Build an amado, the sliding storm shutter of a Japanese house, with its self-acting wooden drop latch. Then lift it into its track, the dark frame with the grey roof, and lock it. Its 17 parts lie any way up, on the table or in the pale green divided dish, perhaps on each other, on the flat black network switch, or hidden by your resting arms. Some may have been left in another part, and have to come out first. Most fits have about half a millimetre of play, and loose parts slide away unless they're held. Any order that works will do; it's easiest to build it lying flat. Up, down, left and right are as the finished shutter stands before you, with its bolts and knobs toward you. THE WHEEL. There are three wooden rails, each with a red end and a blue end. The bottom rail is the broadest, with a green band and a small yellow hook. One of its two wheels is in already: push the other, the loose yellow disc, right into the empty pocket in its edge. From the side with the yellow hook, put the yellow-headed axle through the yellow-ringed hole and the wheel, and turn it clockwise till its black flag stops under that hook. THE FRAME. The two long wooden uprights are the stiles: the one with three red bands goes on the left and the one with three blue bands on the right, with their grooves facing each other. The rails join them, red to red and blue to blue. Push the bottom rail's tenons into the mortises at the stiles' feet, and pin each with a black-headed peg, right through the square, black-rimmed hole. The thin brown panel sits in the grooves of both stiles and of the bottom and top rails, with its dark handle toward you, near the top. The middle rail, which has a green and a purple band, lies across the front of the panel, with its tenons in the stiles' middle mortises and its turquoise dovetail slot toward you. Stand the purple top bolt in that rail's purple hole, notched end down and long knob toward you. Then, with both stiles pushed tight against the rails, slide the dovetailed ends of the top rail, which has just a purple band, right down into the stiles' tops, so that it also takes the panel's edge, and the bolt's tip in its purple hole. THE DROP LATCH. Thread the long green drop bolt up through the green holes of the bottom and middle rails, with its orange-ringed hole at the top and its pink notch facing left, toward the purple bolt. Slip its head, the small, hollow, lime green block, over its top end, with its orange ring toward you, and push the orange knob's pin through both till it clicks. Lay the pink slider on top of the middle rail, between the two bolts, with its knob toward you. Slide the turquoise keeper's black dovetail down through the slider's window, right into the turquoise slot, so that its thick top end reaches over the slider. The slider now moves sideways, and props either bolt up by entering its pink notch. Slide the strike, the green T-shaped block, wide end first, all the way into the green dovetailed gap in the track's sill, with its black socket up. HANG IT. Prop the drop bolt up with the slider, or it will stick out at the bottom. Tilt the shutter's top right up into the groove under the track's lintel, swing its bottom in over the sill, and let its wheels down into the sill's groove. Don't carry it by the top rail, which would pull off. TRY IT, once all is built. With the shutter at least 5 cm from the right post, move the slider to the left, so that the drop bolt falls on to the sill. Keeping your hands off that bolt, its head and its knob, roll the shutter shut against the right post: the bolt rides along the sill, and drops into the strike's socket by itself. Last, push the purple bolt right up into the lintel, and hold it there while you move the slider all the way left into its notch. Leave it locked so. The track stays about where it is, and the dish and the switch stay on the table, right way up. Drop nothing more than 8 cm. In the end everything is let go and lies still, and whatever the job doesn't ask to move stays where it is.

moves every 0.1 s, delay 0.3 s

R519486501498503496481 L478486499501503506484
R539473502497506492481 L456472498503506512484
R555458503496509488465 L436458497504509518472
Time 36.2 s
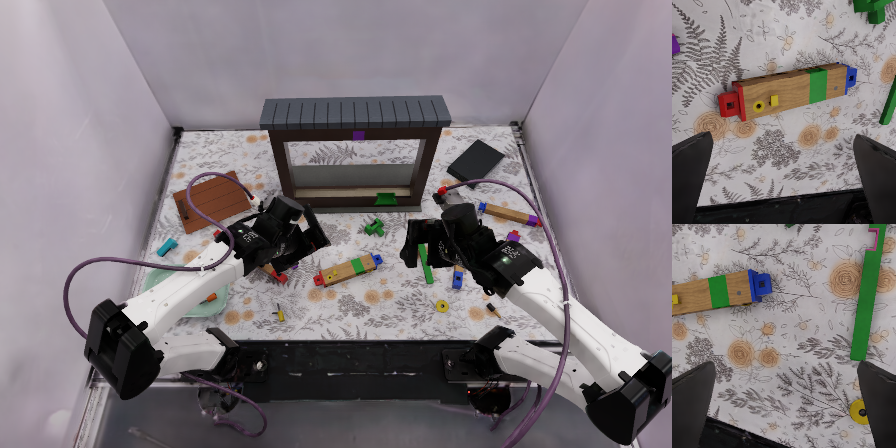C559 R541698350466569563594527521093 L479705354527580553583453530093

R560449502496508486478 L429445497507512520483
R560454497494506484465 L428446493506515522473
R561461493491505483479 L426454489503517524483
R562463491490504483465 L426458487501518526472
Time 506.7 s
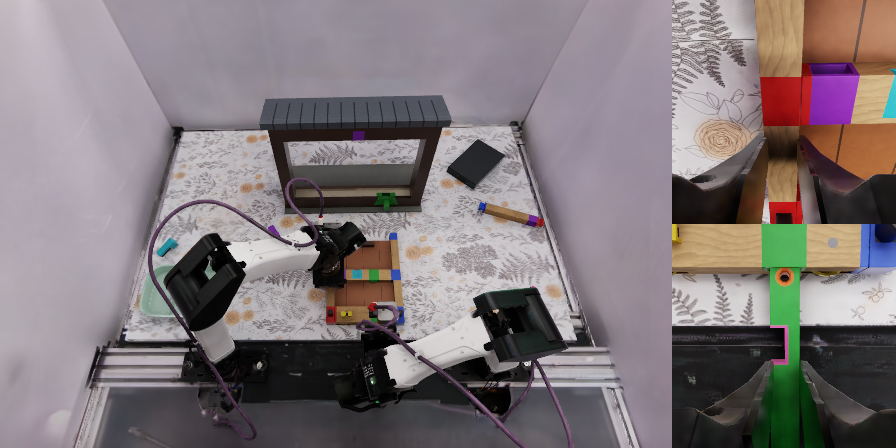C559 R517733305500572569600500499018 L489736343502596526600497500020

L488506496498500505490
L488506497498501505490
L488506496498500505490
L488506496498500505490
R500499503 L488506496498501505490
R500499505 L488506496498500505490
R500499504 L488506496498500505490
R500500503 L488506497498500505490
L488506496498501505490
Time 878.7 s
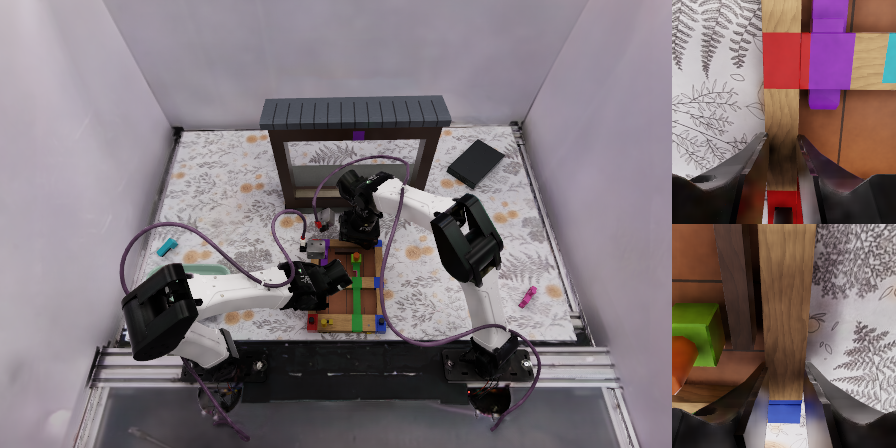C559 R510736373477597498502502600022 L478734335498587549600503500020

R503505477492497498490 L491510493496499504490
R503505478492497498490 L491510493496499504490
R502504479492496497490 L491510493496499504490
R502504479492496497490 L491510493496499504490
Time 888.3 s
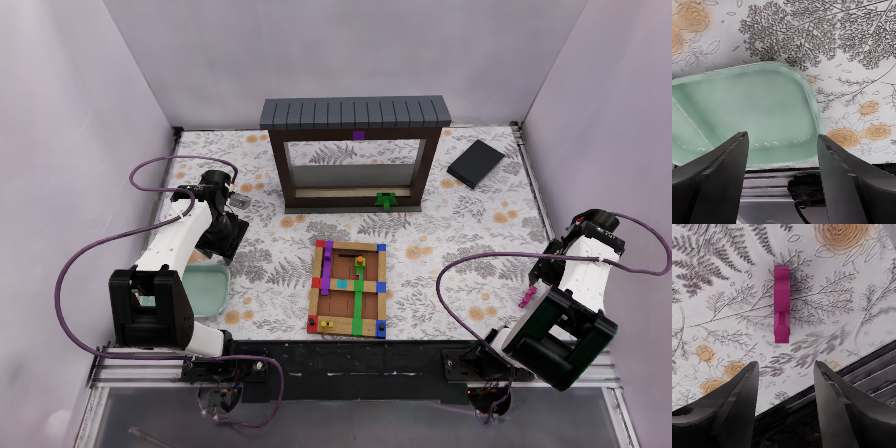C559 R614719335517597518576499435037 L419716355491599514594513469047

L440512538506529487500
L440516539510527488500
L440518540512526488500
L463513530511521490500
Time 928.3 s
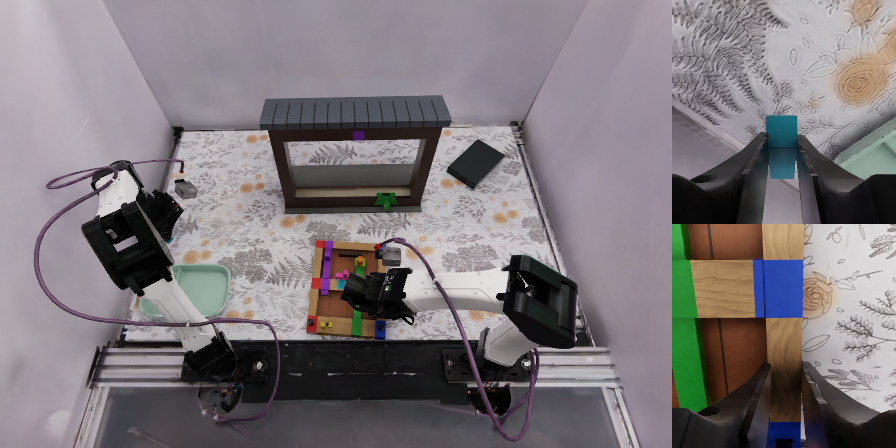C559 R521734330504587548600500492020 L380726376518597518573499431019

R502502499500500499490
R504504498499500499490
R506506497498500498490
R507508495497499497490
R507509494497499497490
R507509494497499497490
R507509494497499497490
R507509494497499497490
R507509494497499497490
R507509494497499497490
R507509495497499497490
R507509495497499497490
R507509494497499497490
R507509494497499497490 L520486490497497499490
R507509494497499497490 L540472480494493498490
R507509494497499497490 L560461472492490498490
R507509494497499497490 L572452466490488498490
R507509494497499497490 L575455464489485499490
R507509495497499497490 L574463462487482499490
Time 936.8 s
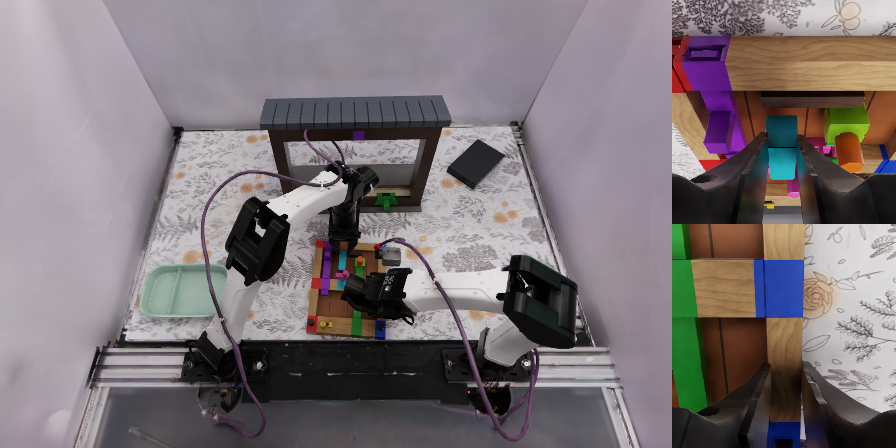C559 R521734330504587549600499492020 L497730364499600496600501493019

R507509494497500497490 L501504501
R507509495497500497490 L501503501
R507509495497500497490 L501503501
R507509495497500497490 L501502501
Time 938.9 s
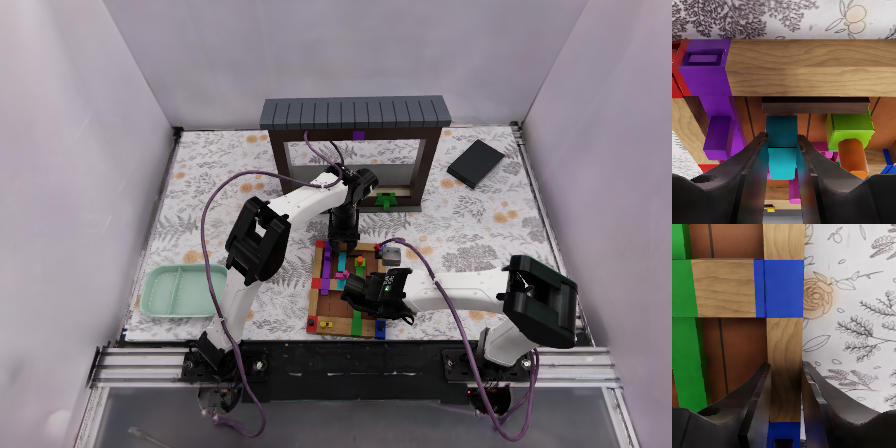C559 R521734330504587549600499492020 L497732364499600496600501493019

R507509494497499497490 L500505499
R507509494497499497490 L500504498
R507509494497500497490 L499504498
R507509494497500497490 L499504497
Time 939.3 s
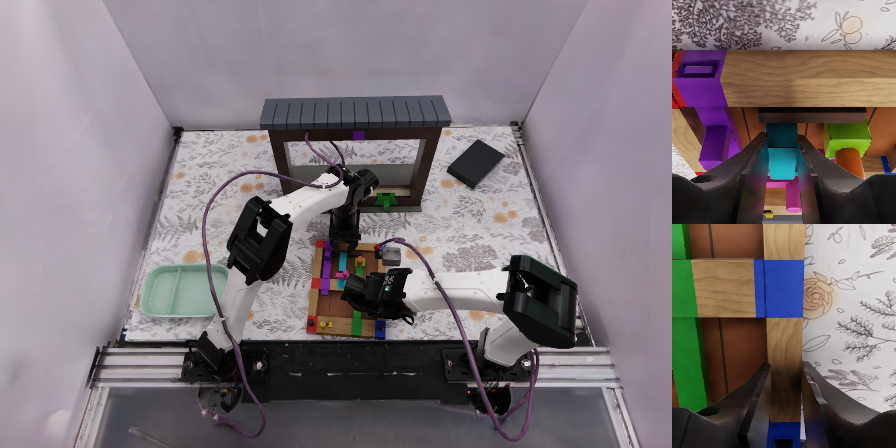C559 R521734330504587549600499492020 L498733364499600496600501493019

R507509494497500497490 L499504497
R507509495497500497490 L499504498
R507509495497500497490 L499503498
R507509495497500497490 L499502498
R507509494497500497490 L499501498
R507509494497500497490
R507509494497500497490
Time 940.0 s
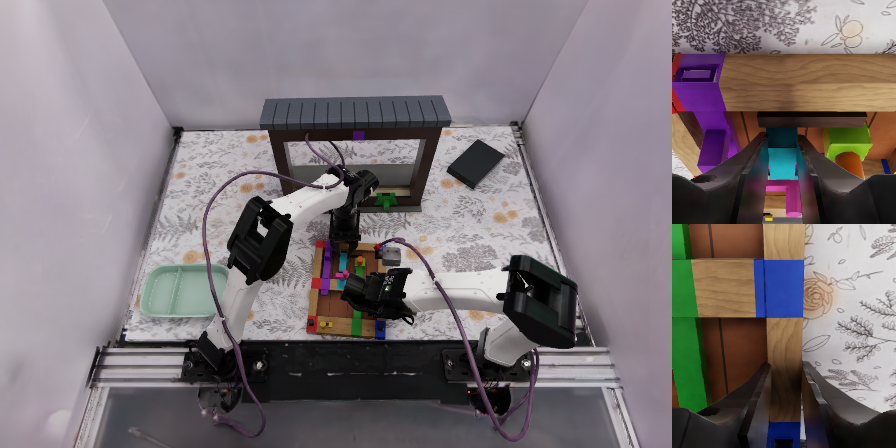C559 R521734330504587549600499492020 L498734364499600496600501494019

R507509494497500497490
R507509494497500497490
R507509495497500497490 L500500499
R507509495497500497490 L500501499
R507509495497500497490 L500502498
R507509494497499497490 L500502499
R507509494497500497490
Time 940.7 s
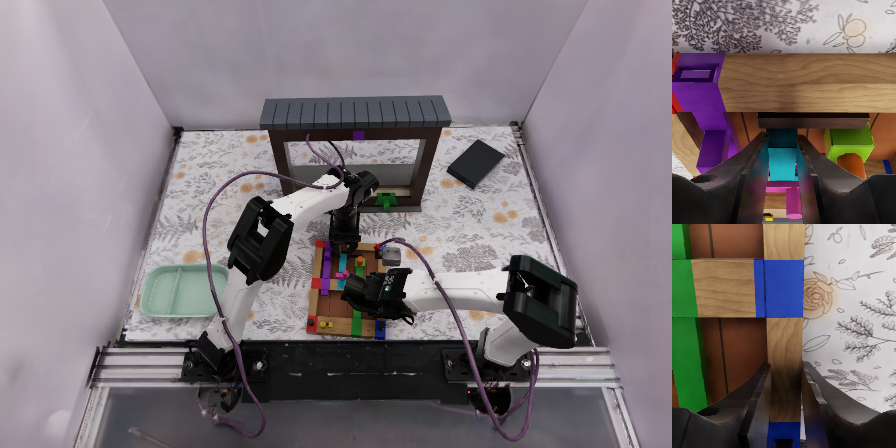C559 R521734330504587549600499492020 L498734364499600496600501493019

R507509494497500497490
R507509494497500497490
R507509495497500497490
R507508495497500497490
R507509494497500497490
R507509494497499497490
R507509494497500497490
R507509495497500497490 L500498499501500499490
R507509494497500497490 L499497500
R507509494497500497490 L499497500
R507509494497500497490 L500497500
R507509495497500497490 L499497500
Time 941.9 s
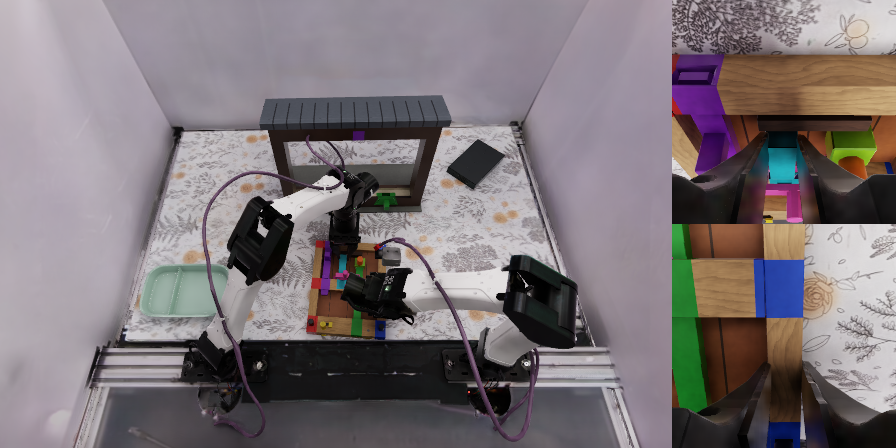C559 R521734330504587549600499492020 L497735363499600496600501493019

R507509495497500497490 L499497500
R507509495497500497490 L499497500
R507509494497500497490 L499497500
R507509494497500497490 L500497500
R507509494497500497490 L500497500
R507508495497500497490 L500497501
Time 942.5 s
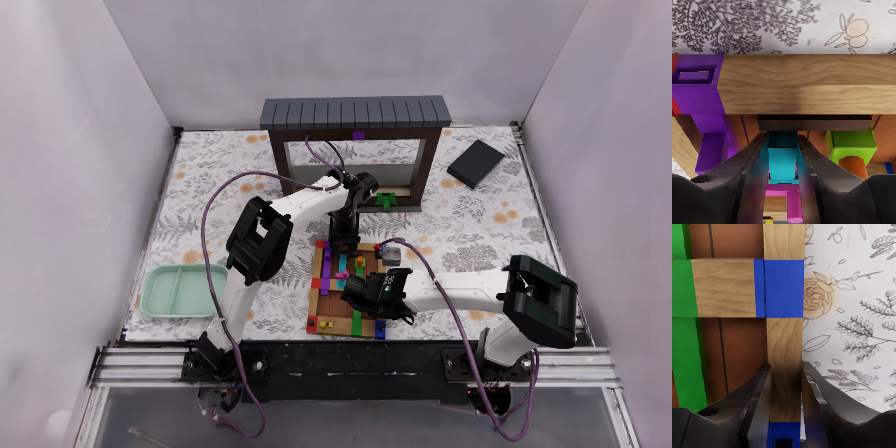C559 R521734330504587549600499492020 L497735363499600497600501493019

R507509494497500497490 L500497501
R507509494497500497490 L500498501
R507509494497500497490 L500497501
R507509495497500497490 L500497501
R507509495497500497490 L500498501
R507509494497500497490 L500498501
R507509494497500497490 L500498501
R507509494497500497490 L500498501
R507509495497500497490 L501498501
R507509495497500497490 L501498500
R507509494497500497490
R507509494497500497490
R507509494497500497490
R507509495497500497490
R507509495497500497490
R507509494497500497490
R507509494497500497490 L500501499
R507509494497500497490 L500502498499501500490
R507509495497500497490 L500502498
R507509494497500497490 L500501498
R507509494497500497490
R507509494497500497490 L500502499
R507509495497500497490
R507509495497500497490
R507509495497500497490
R507509494497500497490
R507509494497500497490
R507509494497500497490
R507509495497500497490
R507509495497500497490
R507509494497500497490
R507509494497500497490
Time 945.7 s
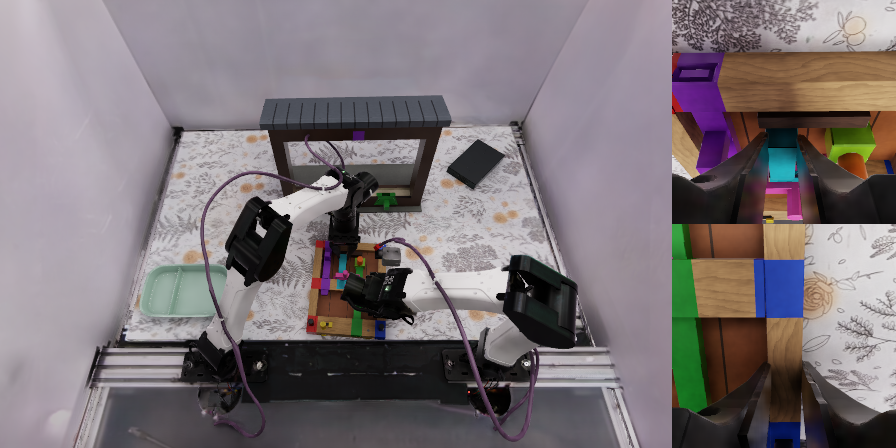C559 R521734330504587549600499492020 L498734363500600497600500493019

R507509494497500497490
R507509495497500497490 L500502499
R507509494497500497490 L500502499
R507509494497500497490 L500502499
R507509494497500497490 L500502499
R507509495497500497490 L500502499
R507509495497500497490 L500502499
R507508495497500497490 L500502499
R507509494497500497490 L499502499
R507509494497500497490
R507508494497500497490
R507509495497500497490
R507509495497500497490
R507509494497500497490 L500500500
R507509494497500497490 L500500499
R507509494497500497490
R507509495497500497490
R507509494497500497490
R507509494497500497490
R507509494497500497490
R507509495497500497490
R507509495497500497490
R507509495497500497490
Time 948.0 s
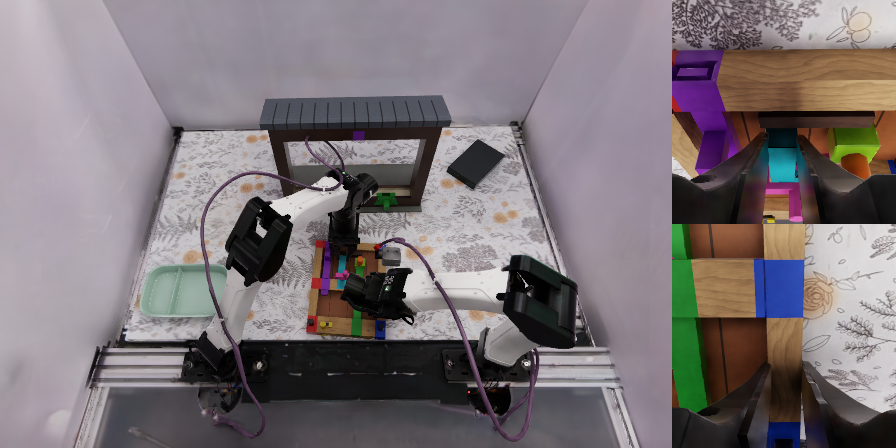C559 R521734330504587549600499492020 L497735363499600496600500493019

R507509494497500497490
R507509494497500497490
R507509494497500497490 L500499500
R507509494497500497490
R507509495497500497490
R507509495497500497490
R507509495497500497490
R507509494497500497490
R507509494497500497490
R507509494497500497490
R507509494497500497490
R507509494497500497490 L500499498
R507509495497500497490 L499499497
R507509495497500497490 L499499497
R507509495497500497490 L499499498
R507509494497500497490 L500499499
R507509494497500497490
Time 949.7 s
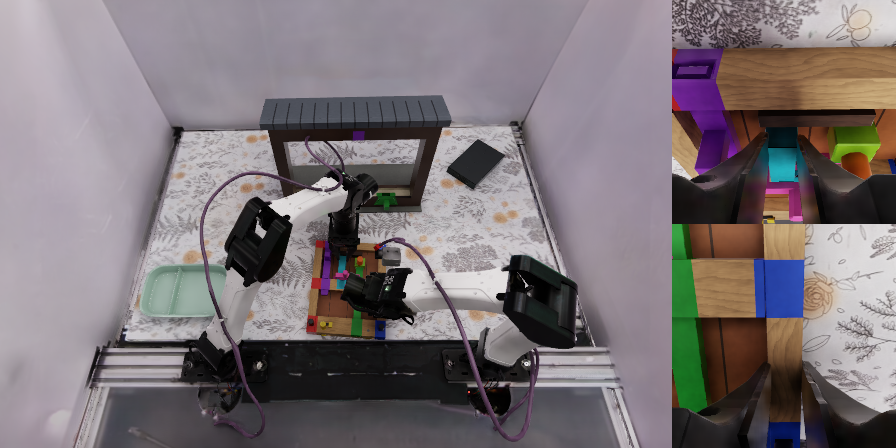C559 R521734330504587549600499492020 L497735362499600496600500492019

R507509494497500497490
R507509494497500497490
R507509494497500497490
R507509494497500497490
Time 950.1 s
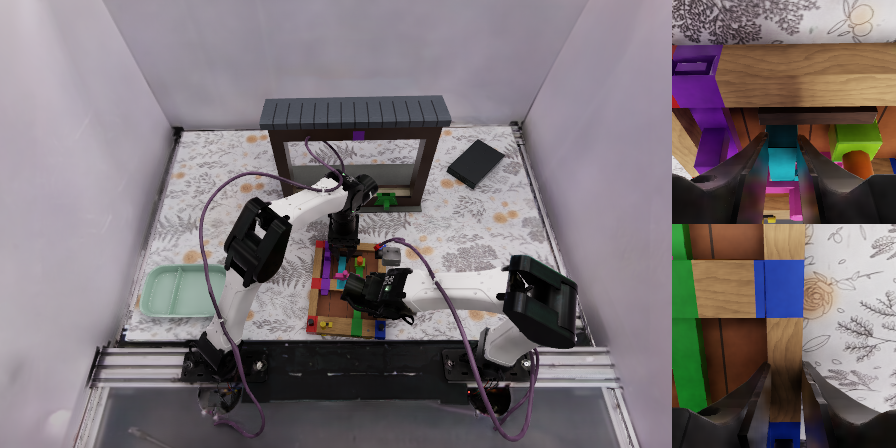C559 R521734330504587549600499492020 L497735362499600496600500492019

R508509495497500497490 L500499498
R508509495497500497490 L499499497500499500490
R507509495497500497490 L499499497
R507509494497500497490
R507509494497500497490
R507509494497500497490 L500499502
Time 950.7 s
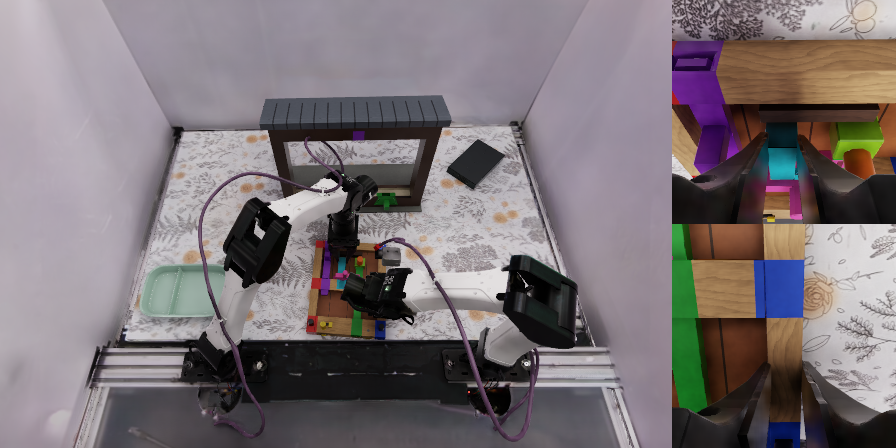C559 R521734330504587549600499492020 L497735361499600496600500493019

R507509494497500497490 L500499502
R507509494497500497490 L500498502
R507508495497500497490 L500499502
R507509495497500497490 L500498502
R507509495497500497490 L500499502
R507509494497500497490 L500499502
R507509494497500497490 L500499502
R507509494497500497490 L500499502
R507509494497500497490 L500499502
R507509494497500497490 L501499502
R507508495497500497490 L501499501
R507509495497500497490 L501499501
R507509495497500497490 L501499501
R507509494497500497490 L501499502
R507509494497500497490
R507509494497500497490
R507509494497500497490
R507509494497500497490 L501499501
R507509495497500497490
R507509495497500497490
R507509495497500497490
R507509494497500497490 L501499500
R507509494497500497490 L501499499
R507509494497500497490
R507509494497500497490
R507508495497500497490
R507509495497500497490
R507509495497500497490
R507508494497500497490
R507509494497500497490
R507509494497500497490 L499501499
R507509494497500497490 L499501499
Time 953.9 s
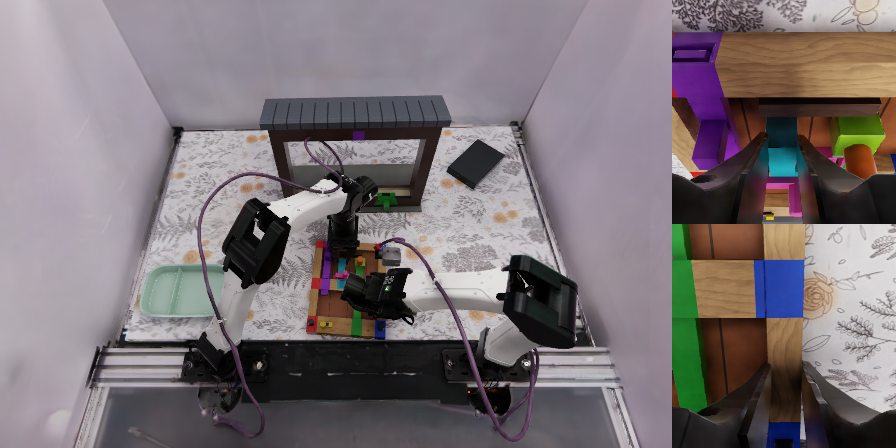C559 R521734330504587549600499492020 L497734361499600496600500494019

R507509494497500497490
R507509495497500497490 L499501499
R507509495497500497490
R507509495497500497490
R507509494497500497490
R507509494497500497490
R507508494497500497490
R507509494497500497490
R507509494497500497490
R507509495497500497490
R507509495497500497490
R508509495497500497490
R507509494497500497490
R507509494497500497490
R507509494497500497490 L501501499
R507509494497500497490 L501501498499501501490
R507509494497500497490
R507509494497500497490
R507509495497500497490
R507509495497500497490
R507509495497500497490
R507509494497500497490
R507509494497500497490
R507509494497500497490
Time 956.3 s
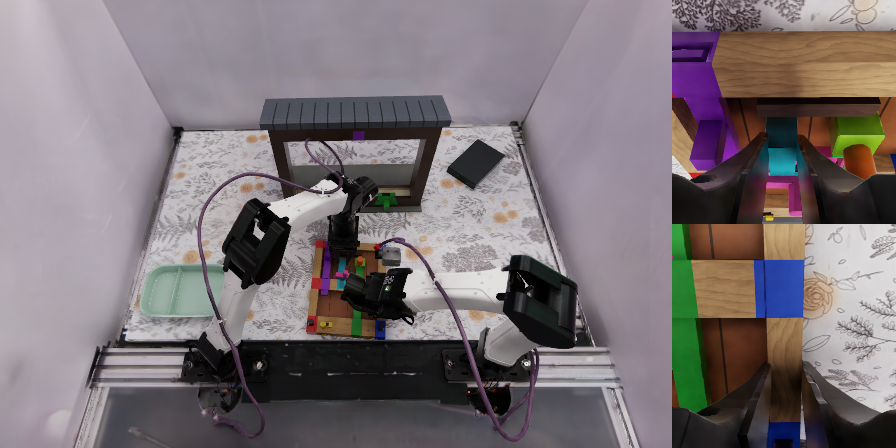C559 R521734330504587549600499492020 L497735360499600496600500493019

R507508495497500497490
R507509495497500497490
R507509494497500497490 L500502500
R507509494497500497490 L500503500
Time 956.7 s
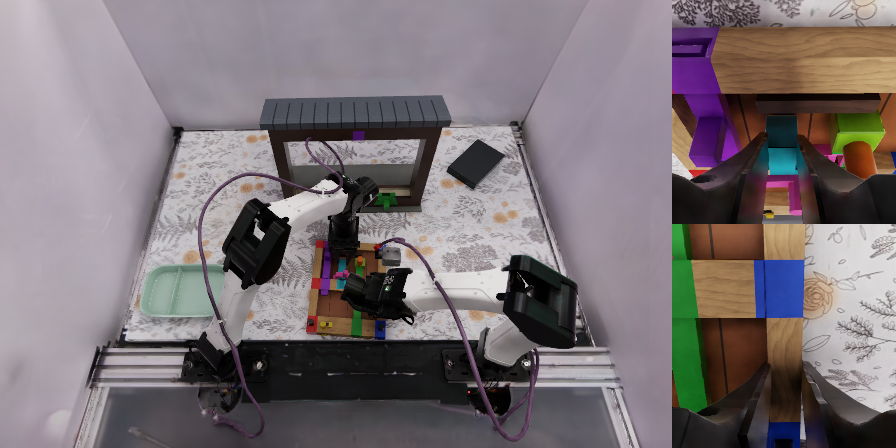C559 R521734330504587549600499492020 L497734360499600496600500493019

R507509494497500497490 L500503499
R507509495497500497490 L500503498
R507509494497500497490 L500502498
R507509494497500497490
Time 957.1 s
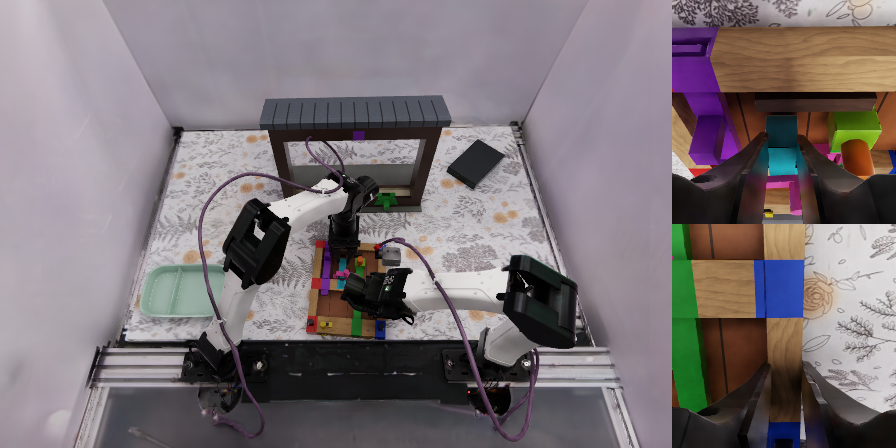C559 R521734330504587549600499492020 L497734360499600496600501493019

R507509494497500497490
R507509495497500497490
R507509495497500497490
R507509495497500497490
R507508494497500497490
R507509494497500497490
R507509494497500497490
R507509495497500497490
R507509495497500497490
R507509494497500497490
R507509494497500497490
R507508494497500497490
R507509494497500497490
R507509494497500497490
R507508495497500497490
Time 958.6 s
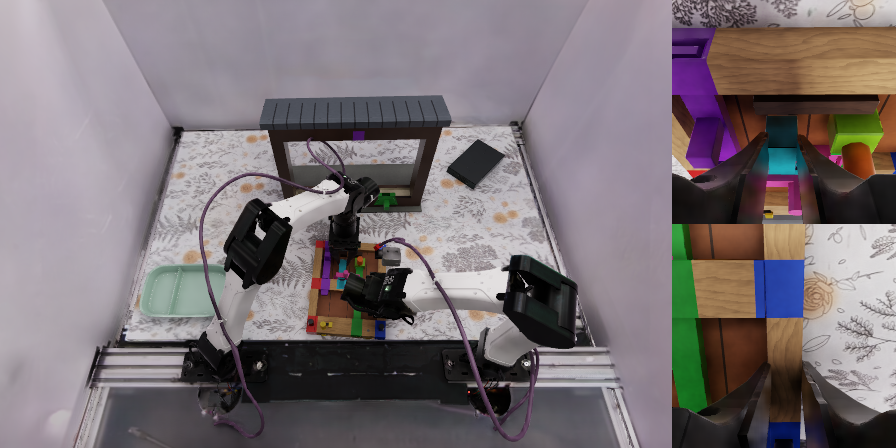C559 R521734330504587549600499492020 L497735360499600495600501493019

R508509495497500497490 L500500499
R507509495497500497490 L500500497
R507509494497500497490 L500499497
R507509494497500497490 L500499497
R507509494497500497490 L500499498
R507509494497500497490 L500499498
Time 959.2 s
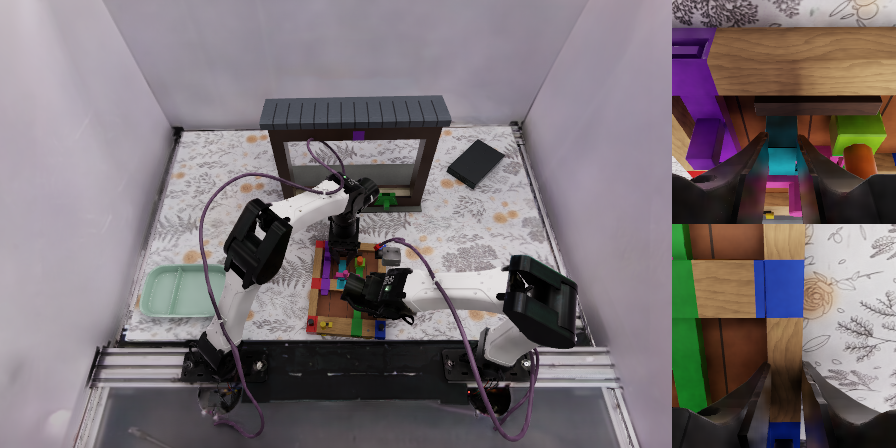C559 R521734330504587549600499492020 L497735359499600495600501493019

R507509494497500497490 L500499498
R507509494497500497490 L500499498
R507509495497500497490 L500499498
R508509495497500497490 L500499498
R507508495497500497490
R507509494497500497490
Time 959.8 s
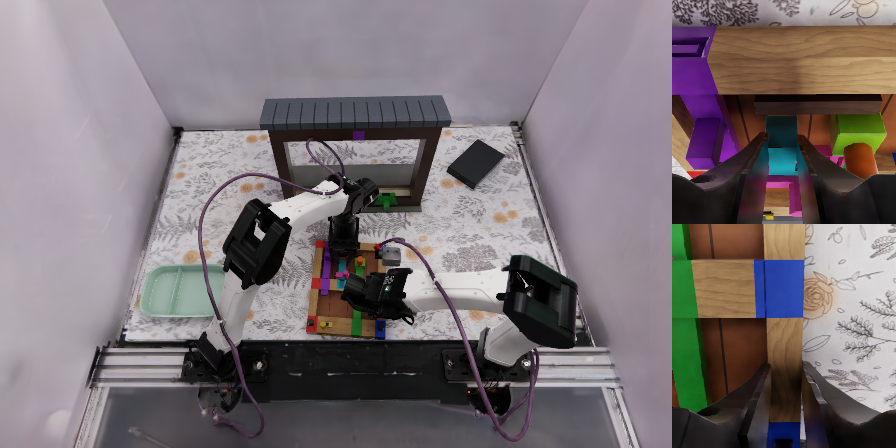C559 R521734330504587549600499492020 L497735359499600496600501493019

R507509494497500497490
R507509494497500497490
R507509494497500497490
R507509494497500497490 L499498498
R507509495497500497490 L499498498
R507508495497500497490 L499498498
R507509495497500497490 L499498499
R507509494497500497490 L499498499
R507509494497500497490
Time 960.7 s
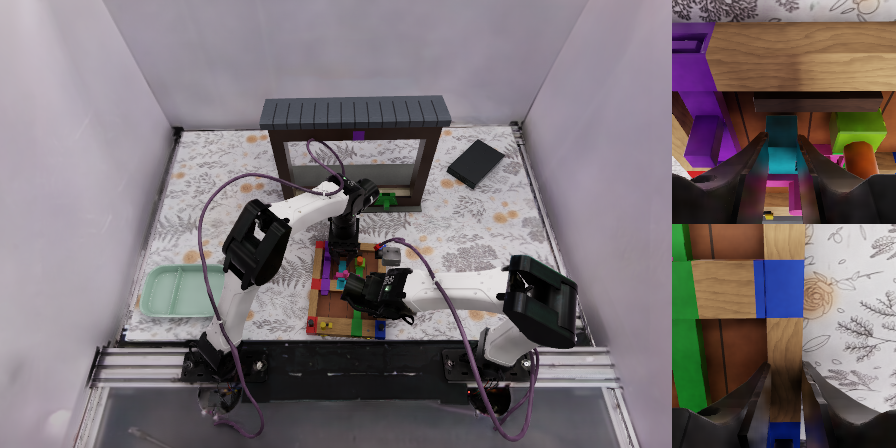C559 R521734330504587549600499492020 L497735359499600496600501493019

R507509494497500497490
R507509494497500497490
R507509495497500497490
R507509495497500497490
R507509495497500497490
R507509494497500497490
R507509494497500497490
R507509494497500497490
R507509494497500497490 L500499498
R507509494497500497490 L499499497
R507509495497500497490 L499500495
R507509495497500497490 L499500494
R507509495497500497490 L499500494
R507509494497500497490 L499501494
R507509494497500497490 L498501495
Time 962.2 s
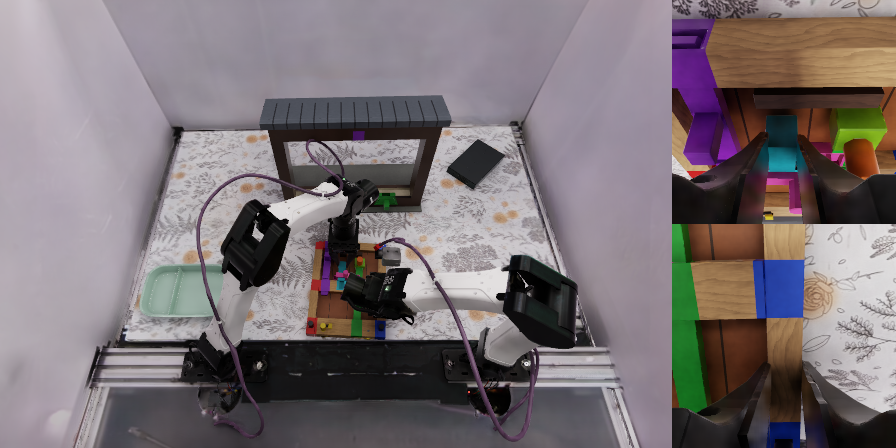C559 R521734330504587549600499492020 L497734358499600497600501493019

R507509494497500497490 L497501496
R507509494497500497490 L498501498
R507509494497500497490 L498501499
R507509495497500497490 L498501500
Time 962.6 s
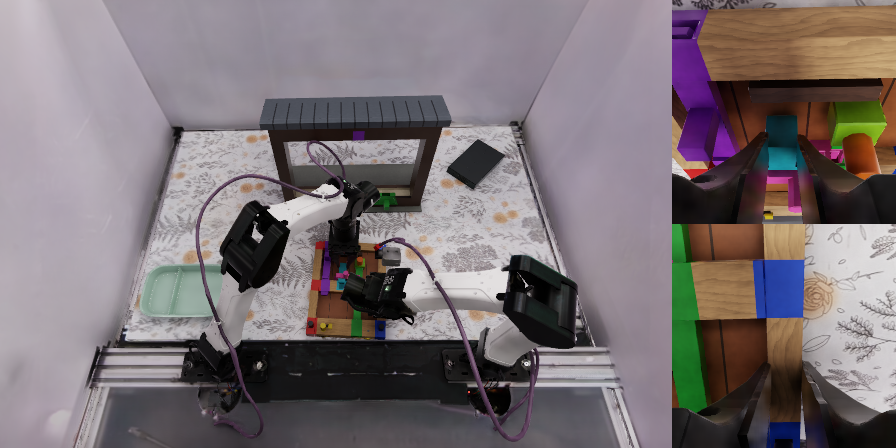C559 R521734330504587549600499492020 L497734357499600497600500492019

R507509495497500497490 L498500500
R507508495497500497490 L498500500
R507509494497500497490 L498500500
R507509494497500497490
R507509494497500497490
R507509494497500497490 L499501497
R507509494497500497490 L499501495499498500490
R507509495497500497490 L499501495
R508509495497500497490 L498500497
R507509495497500497490
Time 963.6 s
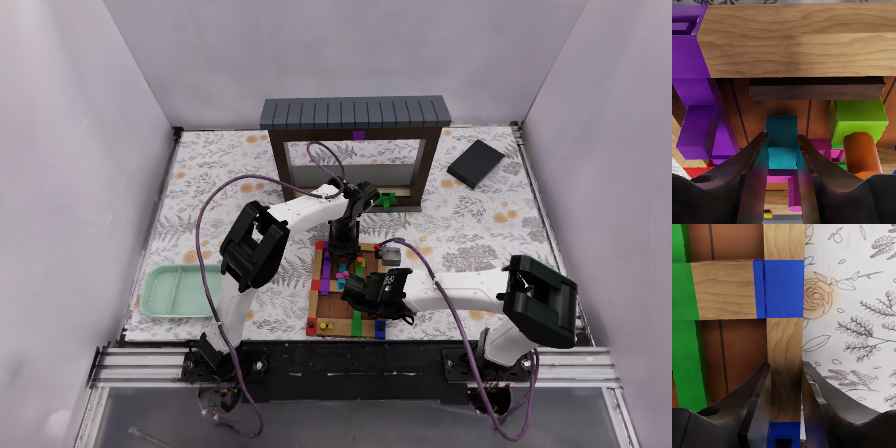C559 R521734330504587549600499492020 L497735357499600496600501493019

R507508494497500497490
R507509494497500497490
R507509494497500497490
R507509494497500497490
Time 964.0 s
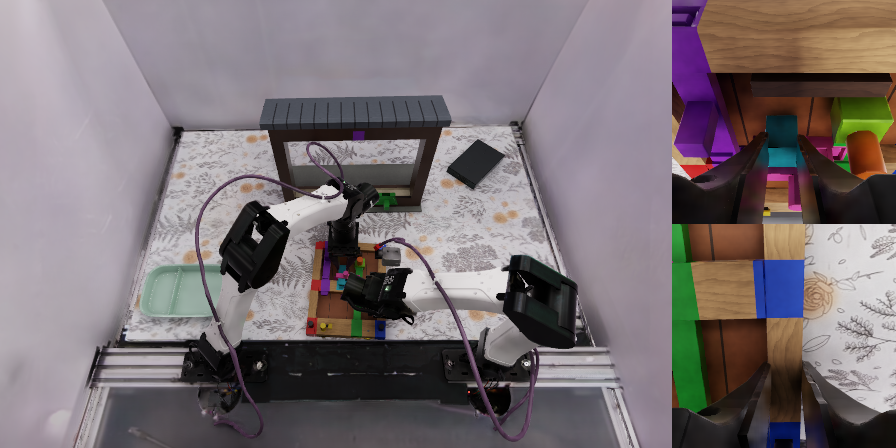C559 R521734330504587549600499492020 L497735356499600495600501495019

R507509494497500497490
R507508495497500497490
R508509495497500497490
R507509495497500497490 L500500498
R507509494497500497490 L501500495
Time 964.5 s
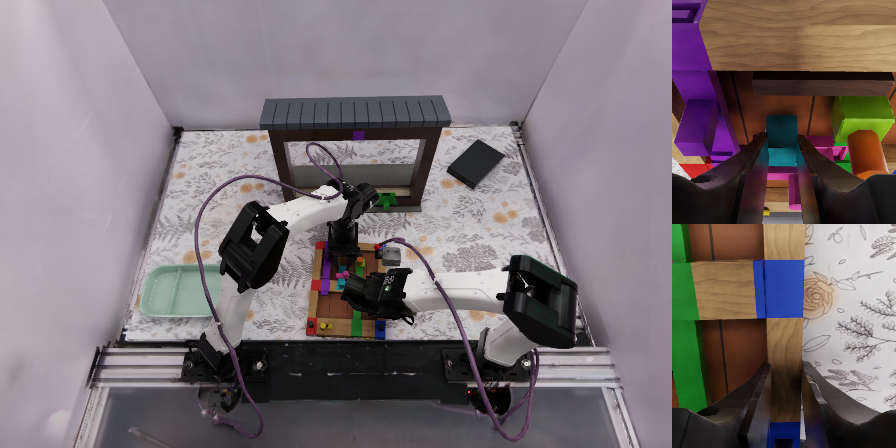C559 R521734330504587549600499492020 L497735355499600495600501495019

R507509494497500497490 L500500495
R507509494497500497490 L500500496
R507509494497500497490 L500500496
R507509494497500497490 L500500497
R507509494497500497490 L500500497
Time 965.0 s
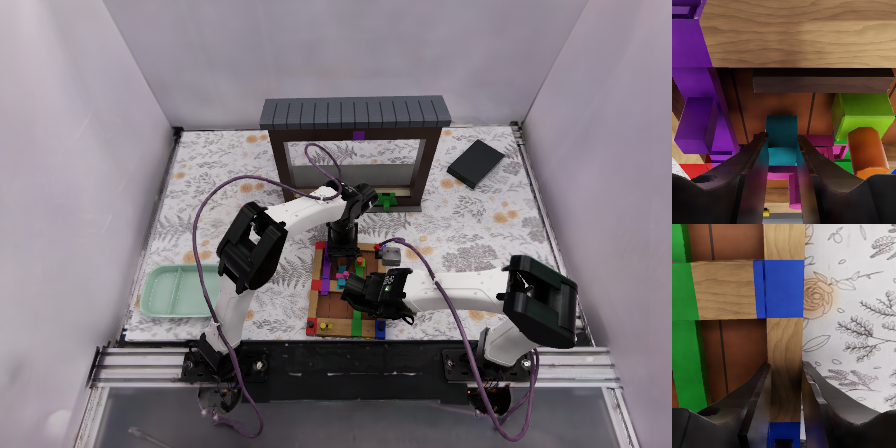C559 R521734330504587549600499492020 L497735355500600496600500495019

R507509495497500497490 L500500497
R507509495497500497490 L500500497
R507509495497500497490
R507509494497500497490
R507509494497500497490
R507509494497500497490
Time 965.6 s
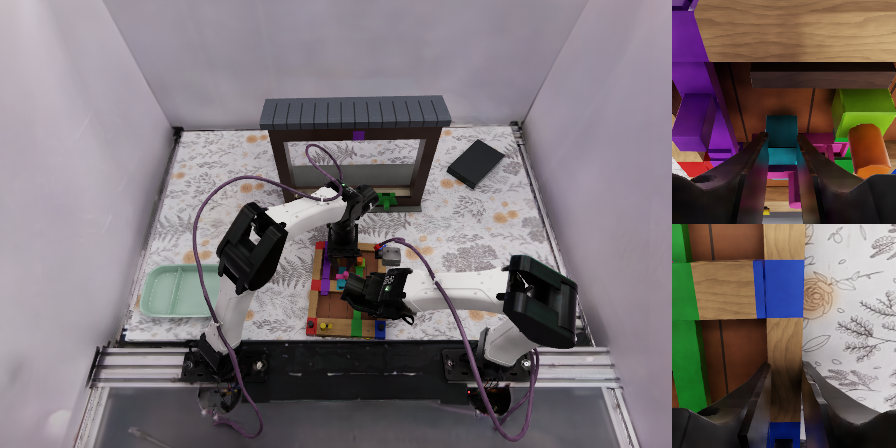C559 R521734330504587549600499492020 L497735354499600495600500495019

R507509494497500497490 L499500498499500500490
R507509495497500497490 L498500495498501501490
R507509495497500497490 L497500492
R507508495497500497490 L497500491497501501490
R507508494497500497490 L497500492497500501490
R507509494497500497490 L497500493497501501490
R507509494497500497490 L497500493497501501490
R507509494497500497490 L497500493497501501490
